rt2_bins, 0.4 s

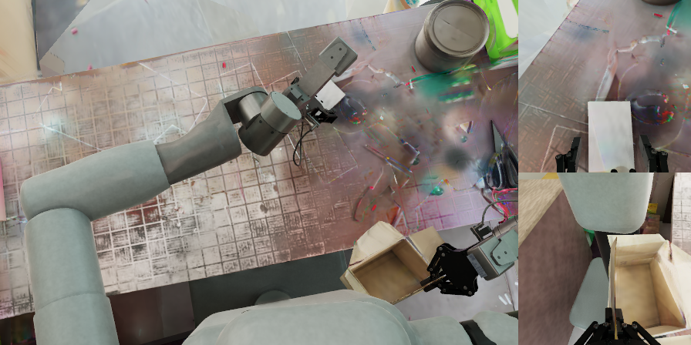R 61 -253 113, -34 74 -59, 94 30 -17, 2. L 439 -147 30, 32 -48 -82, -83 -56 0, 70. Camera 151 19 961, 17 -3 -98, -17 -99 0

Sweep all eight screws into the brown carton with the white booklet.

0 95 122 101 130 133 134 255 131 122 118 128 128 128 0
